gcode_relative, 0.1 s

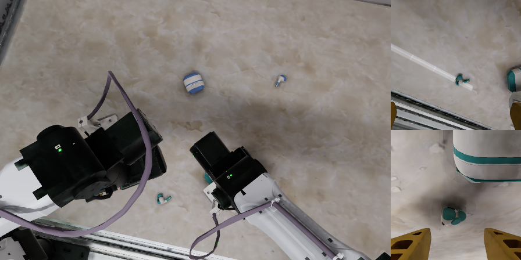R 270 -104 34, 34 -25 -91, 64 77 2, 43. L 198 134 150, 10 -6 -99, 54 -84 11, 91. Camera 151 -7 779, 24 6 -97, 21 -98 -1

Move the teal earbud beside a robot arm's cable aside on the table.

T1 G91 G1 X-0.3 Y-0.7 Z-1.3
T2 G91 G1 X0.0 Y0.0 Z0.0 A0.0 B0.0 C0.0 S91.4
